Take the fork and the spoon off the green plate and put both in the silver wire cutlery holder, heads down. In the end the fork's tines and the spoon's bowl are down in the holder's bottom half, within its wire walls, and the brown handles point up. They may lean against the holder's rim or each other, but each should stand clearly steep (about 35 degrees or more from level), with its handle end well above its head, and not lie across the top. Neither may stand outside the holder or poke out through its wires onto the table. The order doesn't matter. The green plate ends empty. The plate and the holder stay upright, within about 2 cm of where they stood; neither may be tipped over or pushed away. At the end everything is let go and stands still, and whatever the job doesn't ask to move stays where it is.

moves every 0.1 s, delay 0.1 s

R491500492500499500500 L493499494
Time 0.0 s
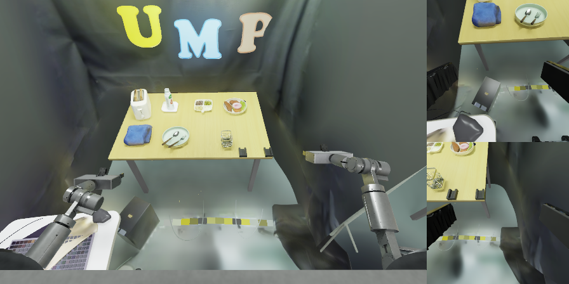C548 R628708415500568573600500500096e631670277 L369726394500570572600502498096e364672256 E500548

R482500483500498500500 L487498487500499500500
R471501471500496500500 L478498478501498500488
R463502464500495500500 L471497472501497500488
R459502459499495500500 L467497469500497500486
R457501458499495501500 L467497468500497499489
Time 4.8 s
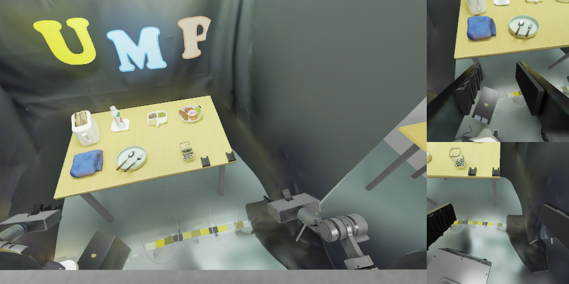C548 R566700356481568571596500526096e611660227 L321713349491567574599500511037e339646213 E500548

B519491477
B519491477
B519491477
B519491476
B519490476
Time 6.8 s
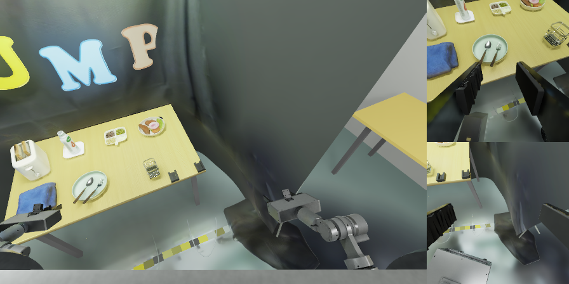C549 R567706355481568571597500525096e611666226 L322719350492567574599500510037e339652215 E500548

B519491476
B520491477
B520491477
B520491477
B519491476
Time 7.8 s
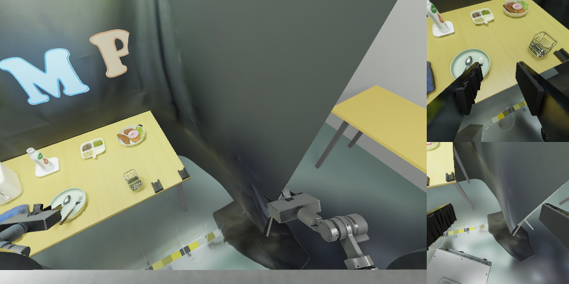C549 R568701355481568571597500526096e612661226 L323714348492567574599500511037e340648213 E500548

B520492477
B520492476
B519492476
B519491476
B519491476
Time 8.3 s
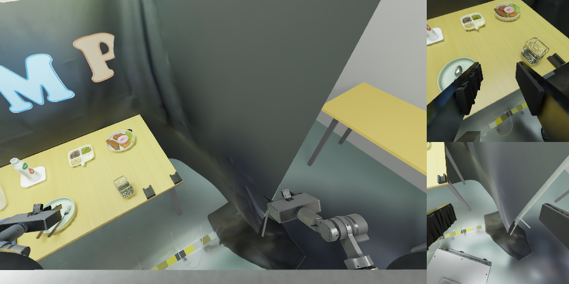C549 R568706354481568571597500526096e611666225 L323719349492567574599500511037e339652213 E500548

B519491477
B520491477
B515494482
B511496488
B507498493
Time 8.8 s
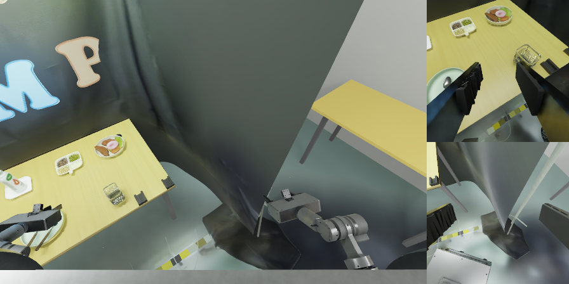C549 R568705355481568571597500525096e611665225 L323718351492567574599500510037e339652214 E500548

hold
hold
hold
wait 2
R500507500e498507499 L500507500e501507500
R500514500e498514499 L500514500e501514500
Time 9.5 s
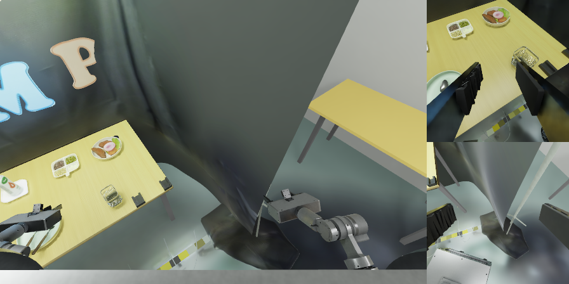C548 R566704358480568571596500528096e612665230 L321717348491567574599500513037e340652213 E500548

R500518499e499518500 L500518500e500518500
R500519499e500518500 L500518500e500518499
R500519500e500518501 L500518500e500518500
R500518500e499518501 L500518500e500518500
R500518500e499518501 L500518500e500518499
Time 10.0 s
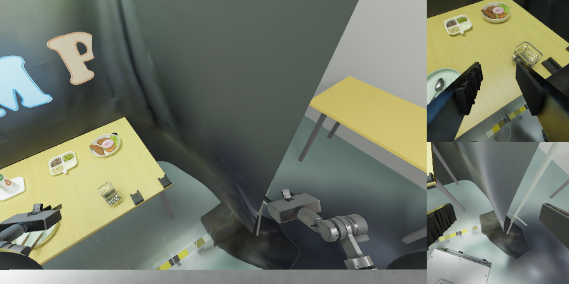C549 R566711351480568571596500527096e611670222 L321723343491567574599500512037e339657208 E500548

R500518500e500518501 L500518500e500518499
R500518500e500518501 L500518500e501517499
R500518500e500518501 L500518500e501517499
R500518500e499518500 L500518500e500518499
R500518500e499518500 L500518500e500518499
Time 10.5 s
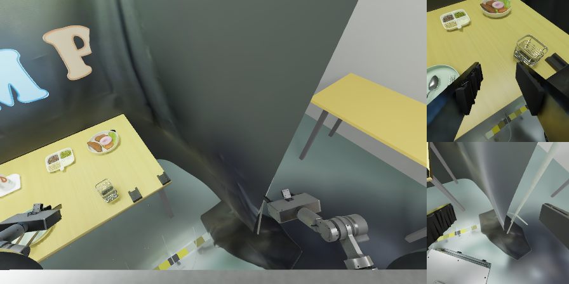C548 R567709353481568571596500527096e612669224 L323722346491567574599500512037e340656211 E500548

R500518500e500518501 L500518500e500518499
R500518500e500518501 L500518500e500517499
R500518500e500518501 L500519499e500517499
R500518500e500518501 L500518500e501518499
R500518500e500518501 L500518500e501518500
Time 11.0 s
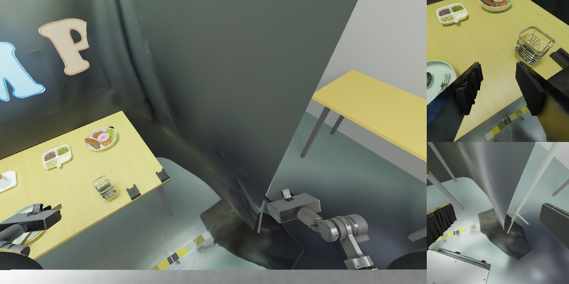C548 R564706351481568571596500526096e608665222 L319719345492567574599500511037e337652209 E500548

R499518500e499518500 L500518500e500518500
R499518500e499518500 L500518500e500518499
R500512500e500512500 L500512500e500512500
R500506500e500506500 L500506500e500505499
R500503500e500504500 L500503500e500503499
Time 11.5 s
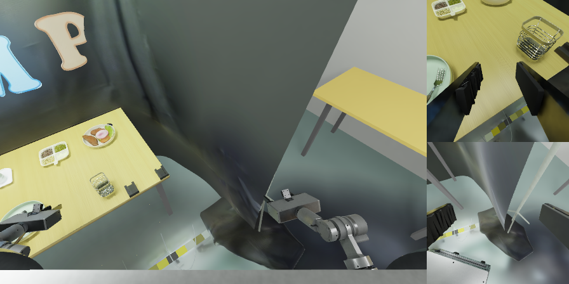C549 R567706349481568571597500525096e610665220 L322718344492567574599500511037e339652209 E500548

R500503500e500504500 L500503500e500504499
R500503500e499505500 L501503500e499505499
R500503499e499506500 L500503500e499505499
R500503500e499505500 L500504500e500504499
R500503500e499504501 L500503500e500503499
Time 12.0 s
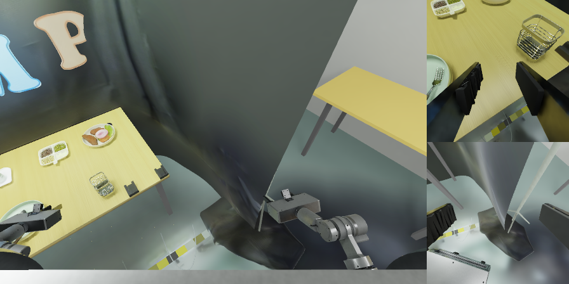C549 R565704354481568571597500526096e609663225 L320717348492567574599500511037e337651212 E500548

R500503500e500505500 L500503500e500504499
R500503500e499506501 L500504500e499505499
R500503500e499504500 L500504500e500504499
R500503500e499503500 L500503499e500503499
R500503500e499504500 L500503500e500504499
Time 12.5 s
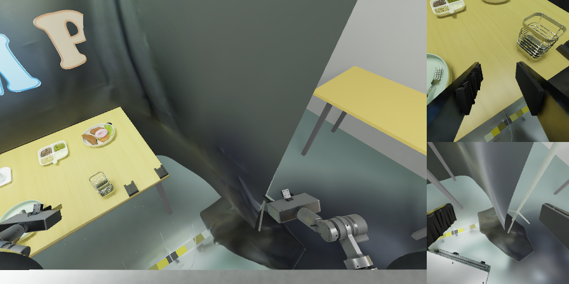C549 R564704354481568571597500526096e609664225 L320717348492567574599500511037e337651212 E500548

R500503500e499505500 L500503500e499505499
R500503500e499506500 L500503500e499505499
R500504500e500505500 L500504500e499504499
R501503500e500504500 L500503500e500503499
R500502500e500504500 L500502500e500503499
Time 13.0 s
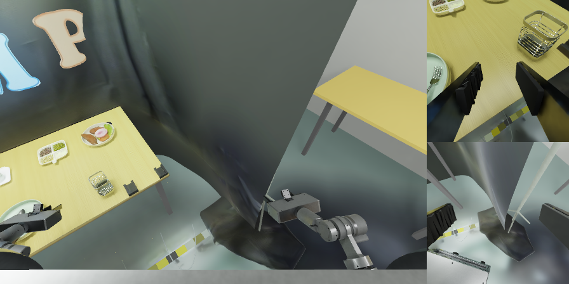C549 R564704354481568571597500526096e609663225 L320717348492567574599500511037e337650212 E500548

Re499504500 Le499503499
Re499503500 Le499502499
Re499503500 Le499502499
Re499503500 Le499503499
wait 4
L490502493
L480504485
L466506475
L457507469500499500500
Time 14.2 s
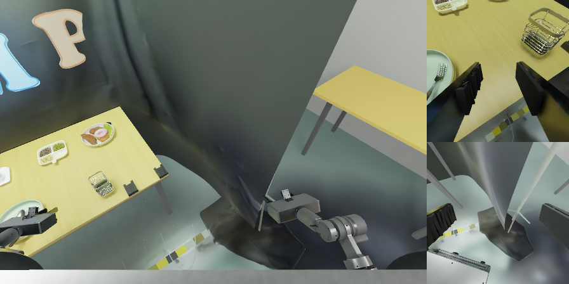C549 R565705354481568571597500526096e609663225 L312718342492567574599499511037e331644208 E500548

L451509465
L449509463
L449510462499499501500
L449511463
L450512464
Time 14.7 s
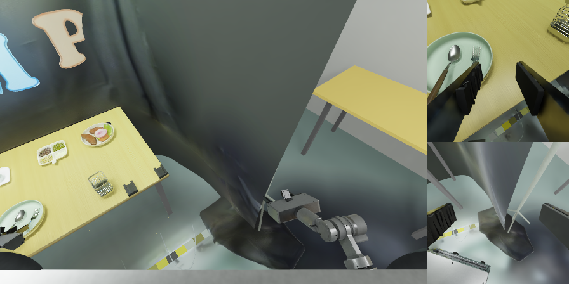C549 R564705354481568571597500526096e609663225 L285723323490566574599499513037e314628204 E500548

L451514464
L455515467499499500500
L458516469
L468513477
L478509484
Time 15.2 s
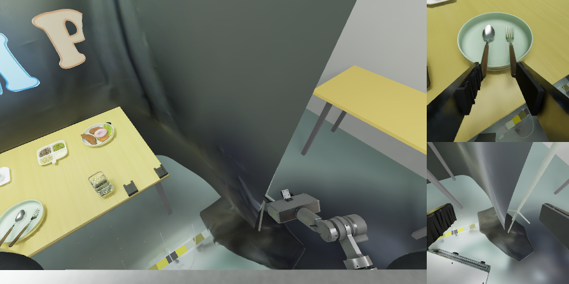C549 R564705354481568571597500526096e609663225 L262730307490567574599499514037e301616208 E500548

L489505492
L497502498
hold
hold
L499508507
L497516514
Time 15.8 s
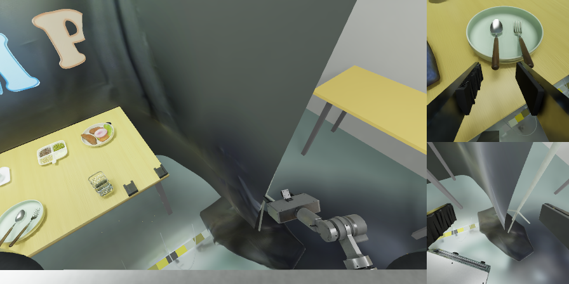C549 R564705354481568571596500526096e609663225 L259732306490567574599500514037e299617213 E500548

L496520519
L495522520
L496520519
L497518517
L498514513
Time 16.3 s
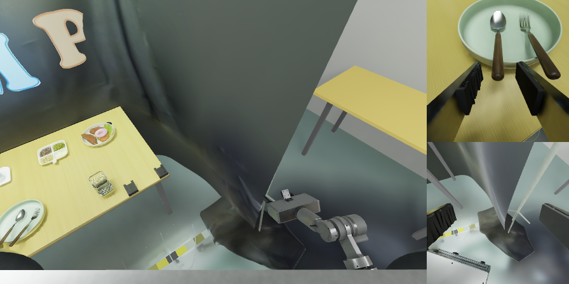C549 R564705354481568571597500526096e609663225 L257743315490567574599500514037e300626224 E500548

L499510510
L499506505500501501463
L500502502500501501463
L500500500500500500486
L500500500500500500487
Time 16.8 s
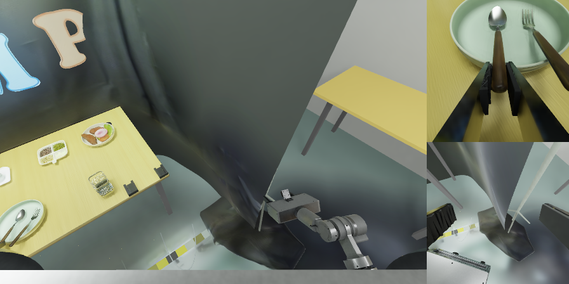C549 R564705354481568571597500526096e609663225 L257745318490567574599500514014e300627226 E500548

L500501500500500500487
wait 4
L500488500
L500476500
L510466504499500500490
L520460510497499499490
L534466517495498499490
L546475523494499499490
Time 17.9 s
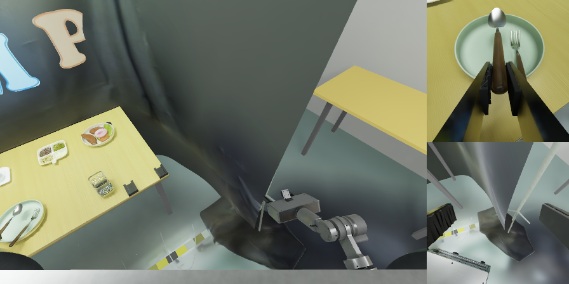C549 R564705354481568571597500526096e609663225 L266729322489571570599501515014e300621217 E500548

L551478527494498498490
L551480528494498498490
L551479529495498498490
L552479529494498498490
L552480530494498498490
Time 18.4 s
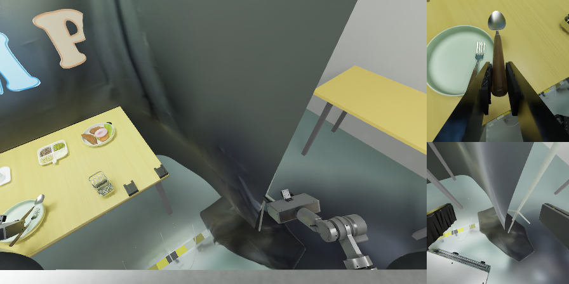C549 R564705354481568571597500526096e609663225 L293718336489580559598500519014e308631216 E500548

L552479530494499498490
L553479530494499498490
L552479530494498498490
L551478531494499499490
L551478532494500499490
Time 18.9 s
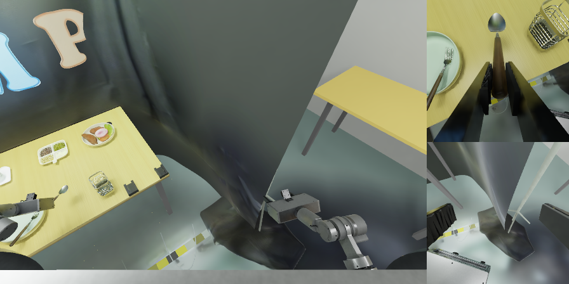C549 R564705354481568571597500526096e609663225 L321708350489588547598500522014e312643237 E500548

L550477534492503499490
L548475536490506500490
L539475537489510502490
L532476537488513502490
L518479532489515503490
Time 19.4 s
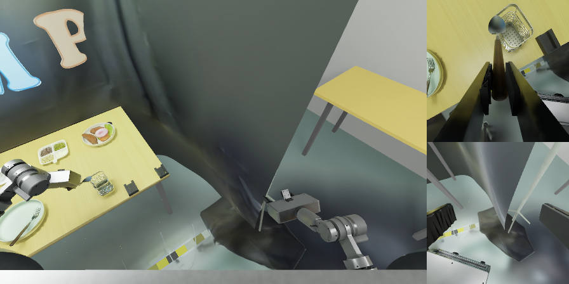C549 R564705354481568571597500526096e609663225 L344697366493596528600505507014e317648273 E500548

L508482527490516503490
L500487521490516503490
L495489519490517503490
L492490517490517503490
L491490517491517503490
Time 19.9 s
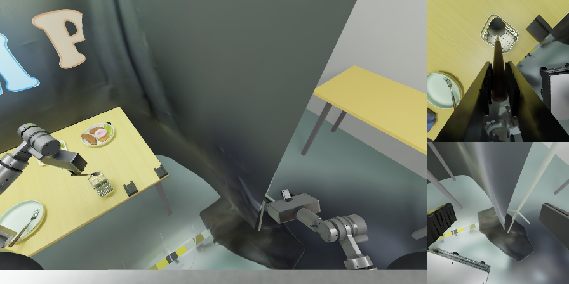C549 R564705354481568571597500526096e609663225 L344690377493599510596509473013e321641299 E500548

L491491516490517504490
L492491515490517504490
L492490516490517503490
L492491516490517503490
L493492515491516503490
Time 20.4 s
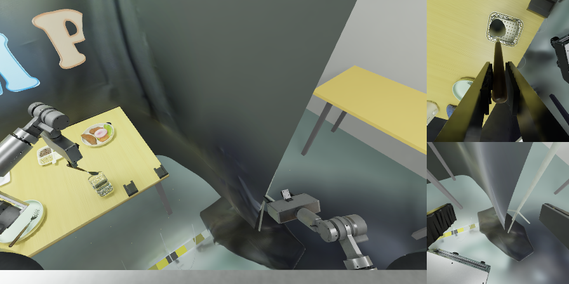C549 R565705354481568571597500526096e609663225 L339686384487599493581507441013e325632315 E500548

L493492513491514503490
L495494510493510502490
L497496508496507501490
L499498504498504501490
hold
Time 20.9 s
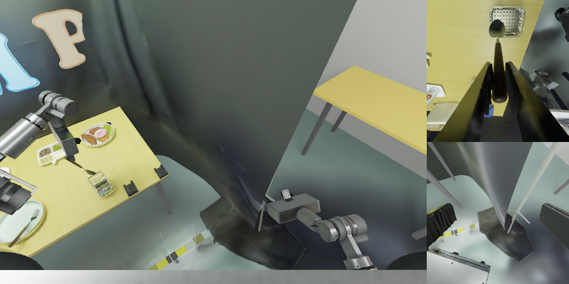C549 R565705354481568571597500526096e609663225 L337683389481597486569502428013e330627324 E500548

hold
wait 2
L499512499500500498490
L497524497501500497490
L496532495501500496490
L496536496500500496490
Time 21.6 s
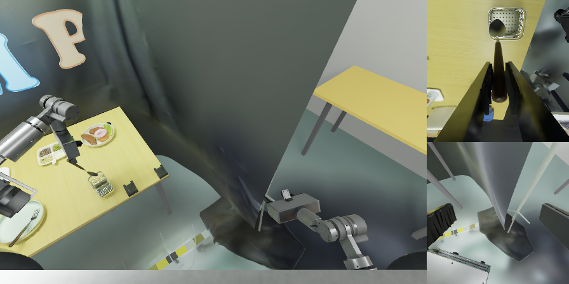C549 R564705354481568571597500526096e609663225 L336692388486598487569501427013e329629322 E500548

L497534497500500497490
L499532497500500497490
L500529498
L501526500
L502522500
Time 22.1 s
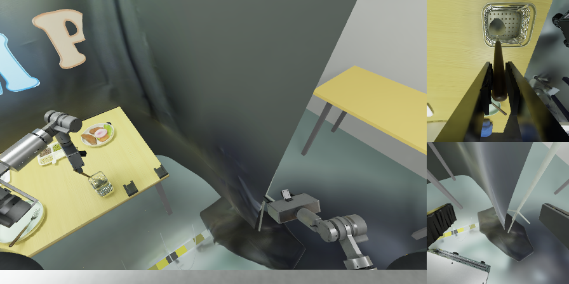C549 R564705354481568571597500526096e609663225 L336708388490599487569498428013e330633319 E500548

L502520500
L501512500500500500520
L500503500500500500520
L500500500500500500509
hold
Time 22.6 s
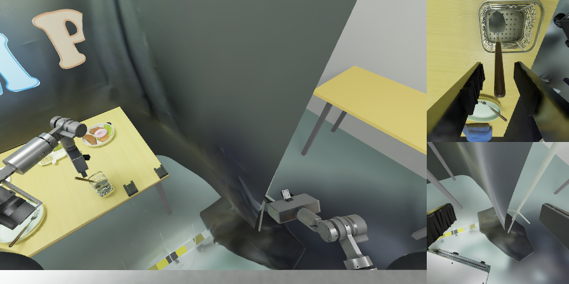C549 R565705354481568571597500526096e609663225 L336713388490599487569498428033e332634319 E500548

hold
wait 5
L504490501
L508480503
L518489490503497499500
L527502475504494498500
